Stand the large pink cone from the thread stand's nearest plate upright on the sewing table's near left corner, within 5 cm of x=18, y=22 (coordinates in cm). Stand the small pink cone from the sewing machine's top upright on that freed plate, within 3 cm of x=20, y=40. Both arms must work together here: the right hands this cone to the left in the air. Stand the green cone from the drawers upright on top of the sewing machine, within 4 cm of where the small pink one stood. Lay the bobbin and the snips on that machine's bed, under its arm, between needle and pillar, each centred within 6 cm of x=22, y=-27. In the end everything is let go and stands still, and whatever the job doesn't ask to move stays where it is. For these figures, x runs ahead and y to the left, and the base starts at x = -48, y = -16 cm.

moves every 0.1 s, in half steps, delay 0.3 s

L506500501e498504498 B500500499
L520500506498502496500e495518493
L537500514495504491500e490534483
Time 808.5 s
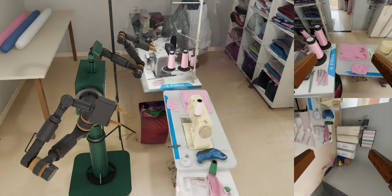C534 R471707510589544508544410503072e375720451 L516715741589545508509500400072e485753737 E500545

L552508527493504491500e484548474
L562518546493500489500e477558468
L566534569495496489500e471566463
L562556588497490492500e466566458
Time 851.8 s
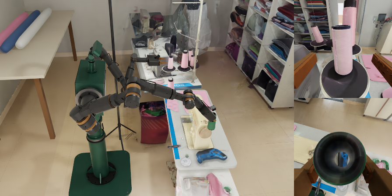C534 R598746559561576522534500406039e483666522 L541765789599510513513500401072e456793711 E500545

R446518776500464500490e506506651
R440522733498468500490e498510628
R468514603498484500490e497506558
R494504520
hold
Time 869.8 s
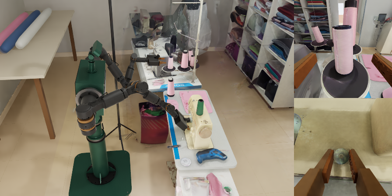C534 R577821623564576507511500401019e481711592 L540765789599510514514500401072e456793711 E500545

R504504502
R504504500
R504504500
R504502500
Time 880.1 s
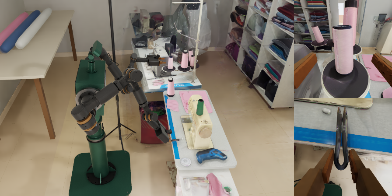C534 R541818590559580510518499402019e476686585 L540765789599510514514500401072e456793711 E500545

R544490629504494500490e504530517
R529486615504494502490e503526514
R519484594504494502490e501520510
R508490557e501512506
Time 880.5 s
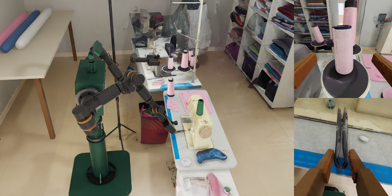C534 R553817614559580512523498403019e477691588 L540765789599510514514500401072e456793711 E500545

R504496522e500506504
R502500504
hold
hold
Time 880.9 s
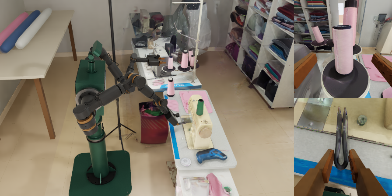C534 R556815630557580516526500403019e477695590 L540765789599510514514500401072e456793711 E500545

hold
R510504501
R522508504
R524508504
R524510504
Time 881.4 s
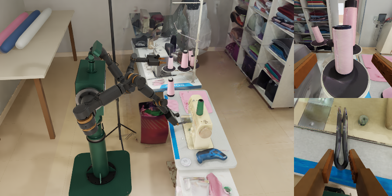C534 R556815630557580516526500404019e478695590 L540765789599510514514500401072e456793711 E500545

R526510505
R524510504
R522508504
R516506504
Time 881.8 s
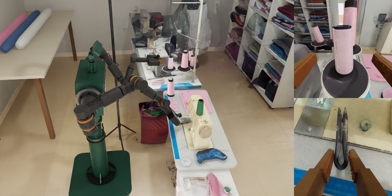C534 R561817632557580516526500404019e481699589 L540765789599510514514500401072e456793711 E500545

R514506501
R514508501
R514508501
R514508501
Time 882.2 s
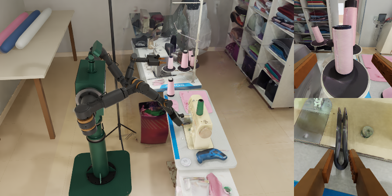C534 R565818632557580516526500404019e483703587 L540765789599510514514500401072e456793711 E500545

R512506501
R510504501
R510504503
R508506503
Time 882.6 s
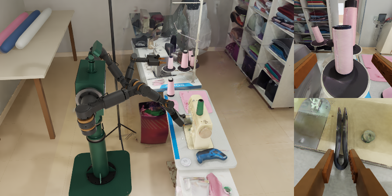C534 R568820633557580516526500404019e485706586 L540765789599510514514500401072e456793711 E500545

R506504501
R506504501
R506504501
R506504501
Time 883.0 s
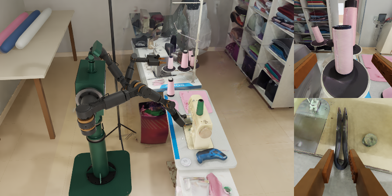C534 R570821633557580516526500404019e486708586 L540765789599510514514500401072e456793711 E500545

R506504501
R504504500
R504504500
R504502500
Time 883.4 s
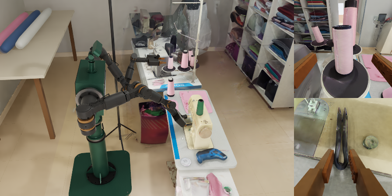C534 R571821633557580516526500404019e487709586 L540765789599510514514500401072e456793711 E500545

R504502500
R504504500
R504504498
R504502498
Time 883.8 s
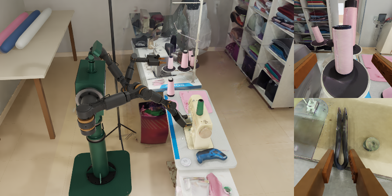C534 R572822634557580516526500404019e487711585 L540765789599510514514500401072e456793711 E500545

R504502500
R504504500
R504504502
hold
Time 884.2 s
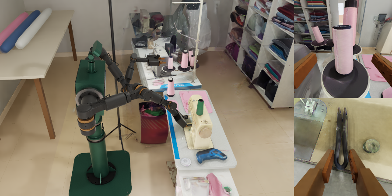C534 R573822633557580516526500404019e488712585 L540765789599510514514500401072e456793711 E500545

hold
hold
hold
hold
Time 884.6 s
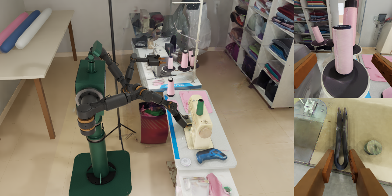C534 R574823634557580516526500404019e488713585 L540765789599510514514500401072e456793711 E500545

R500500500500500500516
R500500500500500500516
R498500500500500500510
R498500500
R490492495
